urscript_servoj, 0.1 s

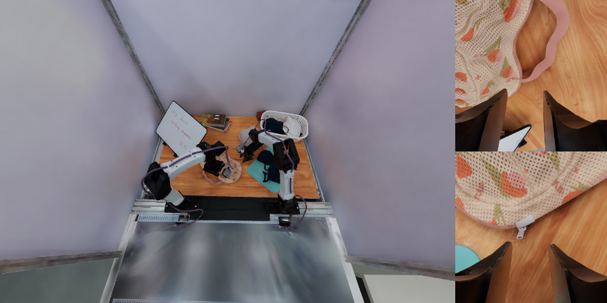R joints 21 121 86 -59 -49 -99, 319 -73 51, -31 68 -66, 89 45 4, 40. L joints -45 87 70 -68 7 71, 197 125 132, -4 -14 -99, -90 43 -2, 34. Camera -172 14 967, 51 2 -86, 2 -100 -1
servoj([0.3669, 2.1119, 1.4930, -1.0230, -0.8524, -1.7245]) # right
rq_move(135) # right
servoj([-0.7805, 1.5194, 1.2186, -1.1933, 0.1261, 1.2313]) # left
rq_move(153) # left

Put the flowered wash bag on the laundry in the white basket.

servoj([0.3939, 1.9387, 1.4388, -1.0899, -0.8435, -1.5749]) # right
rq_move(134) # right
servoj([-0.6952, 1.3825, 1.2529, -1.2525, 0.1627, 1.1082]) # left
rq_move(151) # left
